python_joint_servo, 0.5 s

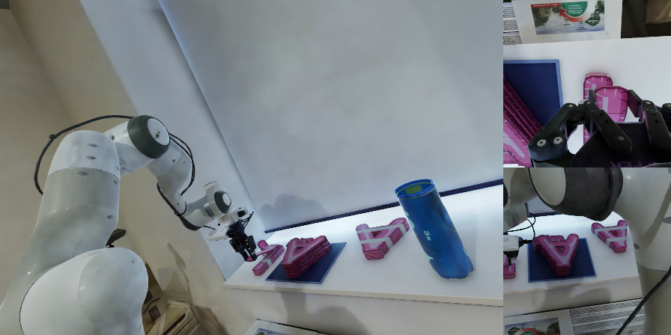R joints 30 32 8 -109 -8 142 38, 502 387 70, 1 0 -100, -7 100 0, 49. Camera 39 -464 421, 63 78 -2, 69 -57 -45
arm.servo_j([0.528, 0.562, 0.137, -1.905, -0.137, 2.477, 0.656])
arm.gripper.move(0.049)

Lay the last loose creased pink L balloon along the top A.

arm.servo_j([0.489, 0.540, 0.145, -1.685, -0.103, 2.232, 0.581])
arm.gripper.move(0.008)
